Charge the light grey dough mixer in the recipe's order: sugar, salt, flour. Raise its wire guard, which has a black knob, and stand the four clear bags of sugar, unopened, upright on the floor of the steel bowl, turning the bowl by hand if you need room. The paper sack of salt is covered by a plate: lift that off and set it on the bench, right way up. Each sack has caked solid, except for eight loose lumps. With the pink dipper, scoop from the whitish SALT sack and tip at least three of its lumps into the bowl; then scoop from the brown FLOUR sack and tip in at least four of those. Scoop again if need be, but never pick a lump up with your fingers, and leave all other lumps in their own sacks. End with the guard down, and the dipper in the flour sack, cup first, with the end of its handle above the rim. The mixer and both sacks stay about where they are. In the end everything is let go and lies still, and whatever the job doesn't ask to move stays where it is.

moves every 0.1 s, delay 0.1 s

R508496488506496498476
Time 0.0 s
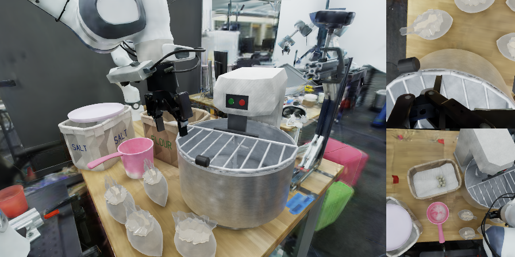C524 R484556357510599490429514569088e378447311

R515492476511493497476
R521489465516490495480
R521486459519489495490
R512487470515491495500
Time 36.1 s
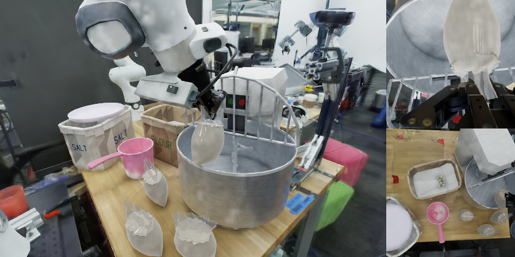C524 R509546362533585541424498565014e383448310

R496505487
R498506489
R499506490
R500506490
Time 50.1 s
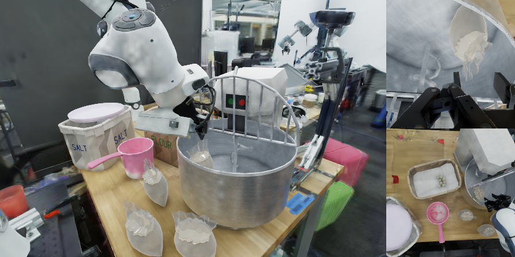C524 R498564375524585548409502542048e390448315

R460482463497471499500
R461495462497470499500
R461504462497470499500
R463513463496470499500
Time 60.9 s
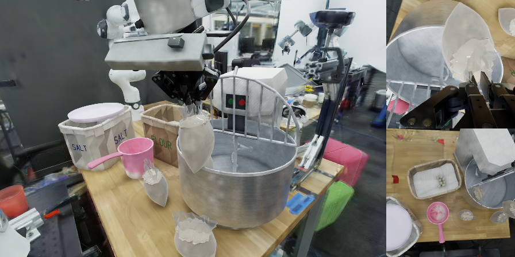C524 R500535346515592537408500539014e374448304

R550482526503520499490
R550482526503520499490
R549487526503519499490
R549491526503519499490
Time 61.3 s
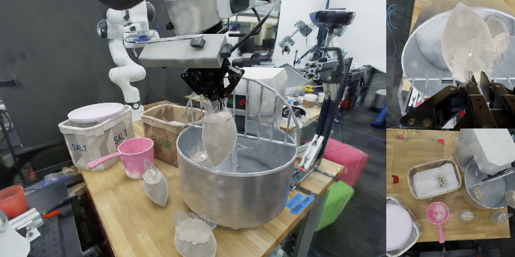C524 R514535351523592533417500556014e385448311

R545494525504518499490
R534502521504513499490
R523510517504509499490
R513516513503505499490
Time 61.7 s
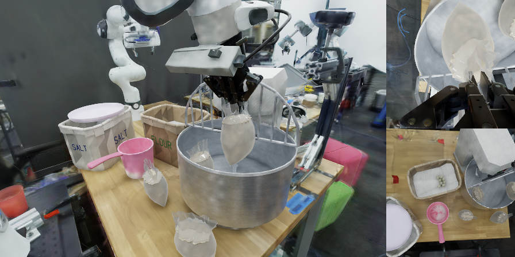C524 R526540356527592529426501568014e395449317

R507518511503504499490
R504519511504502499490
R502520510504501498490
R503523509504500498490
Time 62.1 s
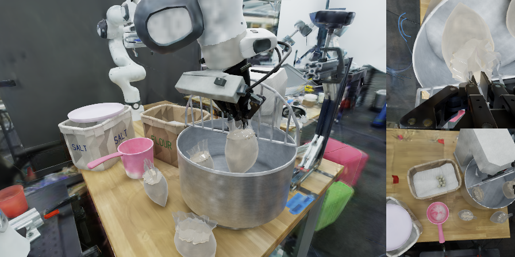C524 R529552358527592528429500571014e402451321

R506526507503500497490
R507522507503499497490
R510523506503499497490
R513524506503499497490
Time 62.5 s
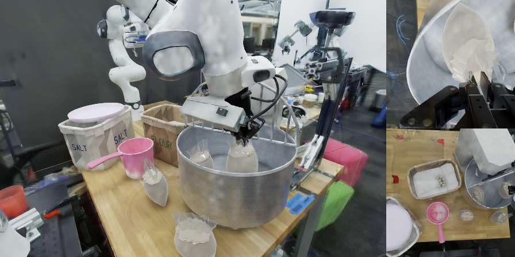C524 R530564358528592528430499571014e408453325

R516525507503499497490
R516515507503499497490
R523514509503499497490
R529513511504499497490
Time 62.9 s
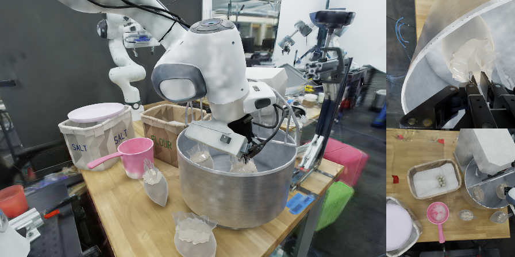C524 R532577357527592527430500571014e416457330

R531510511504499497490
R536501512504499497490
R538493514504499497490
R536486516504499497490
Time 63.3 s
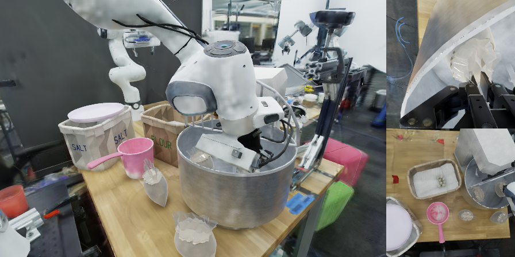C524 R538585358528592527429500571014e423462334

R529487516504499499490
R524489515505499500490
R519490513505500500490e511506495
R517492511504500501490
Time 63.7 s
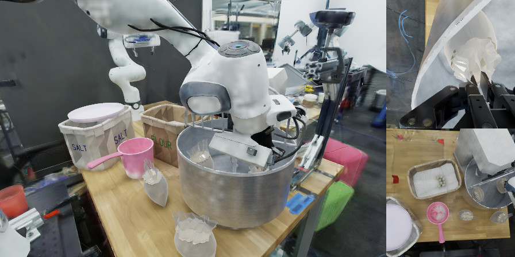C524 R546584360530591527429502570014e427466335

R515493511504501501490
R511493509503501501490
R509496508503501501490
R506500507
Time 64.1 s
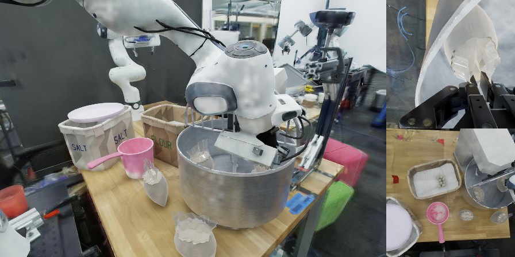C524 R549584361530591529429501570014e429467335

R506502506
R505502506
R505502506
R505502506
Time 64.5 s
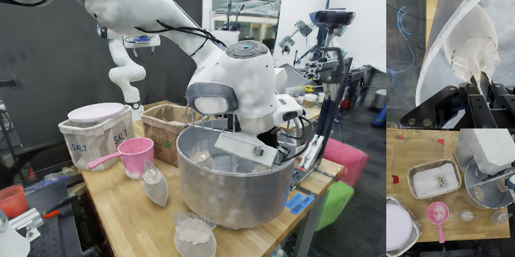C524 R549584361530591529429501570014e430467335

R505502506
R505502506
R505502506
R505502506
R505502506
R505502506
R505502506
R505502506
R505502506
R505502506
R505502506502500501521
R505502506502500501521
R505502506502500501521
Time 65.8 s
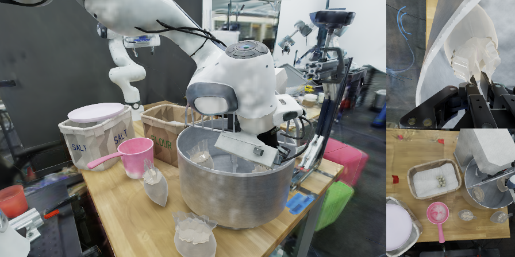C524 R549585362530591529429501570018e430468335

R504499506502500500512
R503494505
R501492503
R499492502
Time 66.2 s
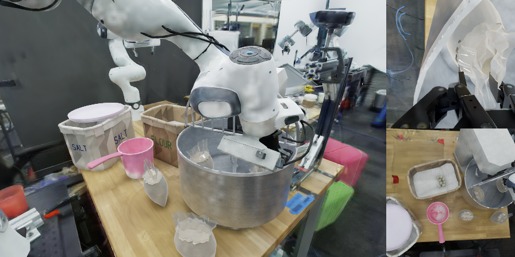C524 R551587363529591529429500570035e432469335

R498493501
R497494501
R496495501
R496496501
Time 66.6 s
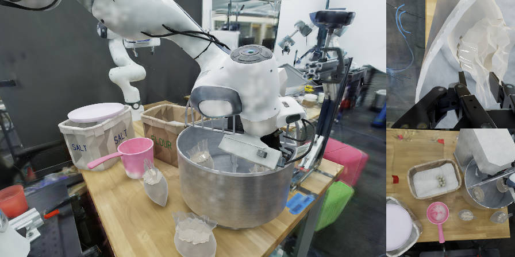C524 R551586363530591530429500570035e432469335

R496497500
R491487496
R487477492
R484468488
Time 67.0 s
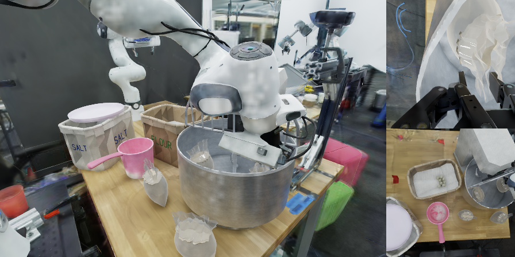C524 R551584363531590531429500571035e431468334

R481463485
R472464479499505502512
R464468475499510502512
R455476472498515502509
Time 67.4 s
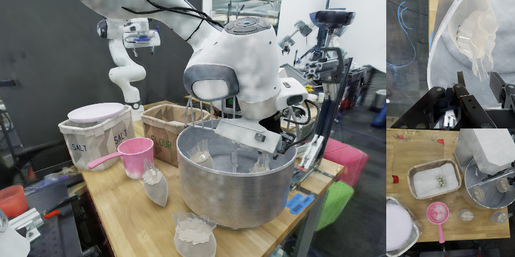C524 R548573359532589531431499573043e424462331

R451482472498518501500
R458489477498516500500
R459490478498516499500
R460490477498518499500
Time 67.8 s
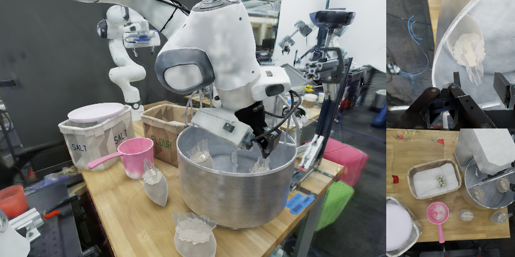C524 R538567352535590526445498583048e413455327

R461489476498518499500
R461489477499518498500
R462488479500516498500
R464489480500516498500
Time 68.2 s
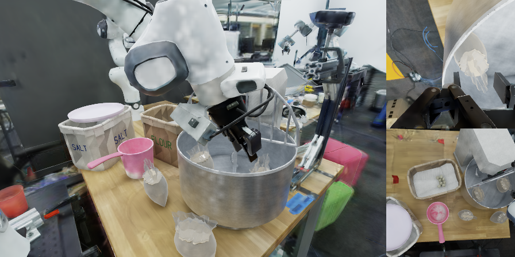C524 R528564345539590517461500592048e403451321

R465489481501516498500
R466490480501516498500
R466493479501516498500
R466497479500517497500
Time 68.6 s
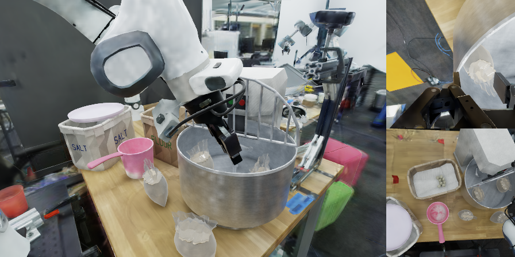C524 R519562339542590510477500597048e393449315

R467503480500518497500
R468509481500518497500
R472517484501518498500
R476522485501517498500
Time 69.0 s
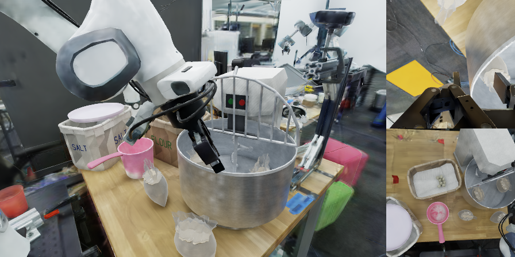C524 R510563333544590501496500600048e385448313

R480525488501516498500
R483526489500516498500
R486527491500515498500
R488527492501514498500
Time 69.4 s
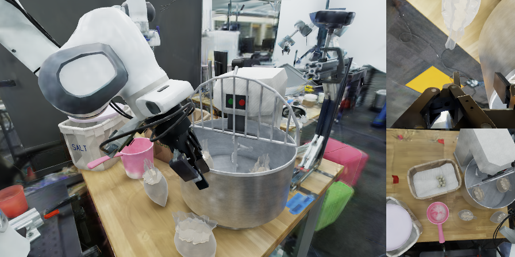C524 R503570329545589493514501599048e384447316

R494521496502509499500
R495520497502508499500
R496518498502507499500
R496518499502507499500
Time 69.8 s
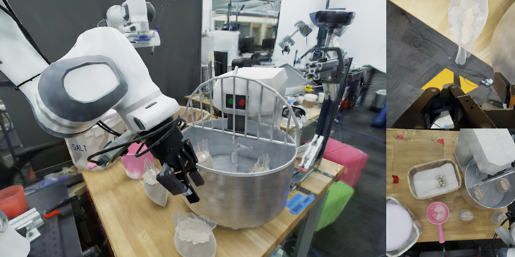C524 R499576326545589487526501597048e386448318

R499513501502505499500
R500512502502504500500
R501511502502503500500
R502511502501503500500
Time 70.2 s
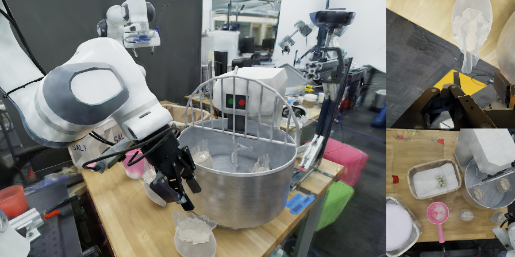C524 R497579325544588485532500595048e388448318

R501511501501503499500
R502511500501503499500
R503511500501503500500
R505508501
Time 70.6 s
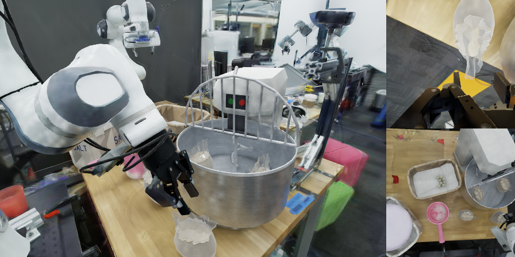C524 R495582324544588483536499593048e389448318

R506506502
R507504503
R507503503
R507503502
